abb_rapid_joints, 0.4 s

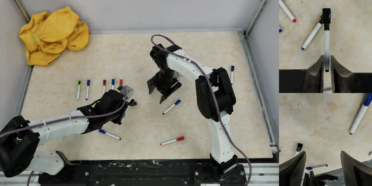R joints 29 121 98 -67 -4 75, 322 -73 71, -7 7 -100, -72 -69 0, 60. L joints -46 79 36 -3 -9 -8, 243 80 66, 57 -39 -72, -57 -82 0, 8. Camera -162 -22 975, 48 3 -87, 0 -100 -3
T_ROB_R: MoveAbsJ [29.3,121.2,97.5,-67.3,-4.2,75.1], vmax, fine, tool0;
T_ROB_R: g_MoveTo 59.6;
T_ROB_L: MoveAbsJ [-46.5,79.0,35.8,-3.3,-8.7,-8.0], vmax, fine, tool0;
T_ROB_L: g_MoveTo 8.0;

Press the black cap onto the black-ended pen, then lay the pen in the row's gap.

T_ROB_R: MoveAbsJ [29.6,123.6,99.7,-67.8,-3.9,72.4], vmax, fine, tool0;
T_ROB_R: g_MoveTo 59.9;
T_ROB_L: MoveAbsJ [-25.8,82.6,42.6,-7.6,-10.9,-10.8], vmax, fine, tool0;
T_ROB_L: g_MoveTo 0.0;
